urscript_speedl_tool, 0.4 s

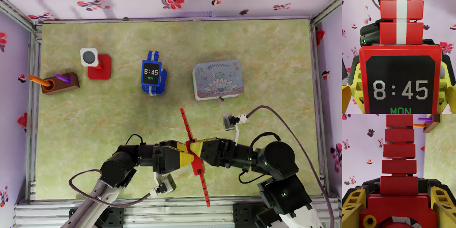R 62 554 -29, -96 18 23, 19 98 3, 66. L 54 555 -55, 98 -20 2, 20 98 5, 92. Camera 862, 0 100 9, 100 0 0

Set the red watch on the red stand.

speedl(in_tool([0.000, 0.000, 0.000, 0.00, 0.00, 0.00]), a=5) # right
rq_move(114) # right
speedl(in_tool([0.001, 0.001, -0.001, -0.01, 0.00, -0.01]), a=5) # left
rq_move(111) # left
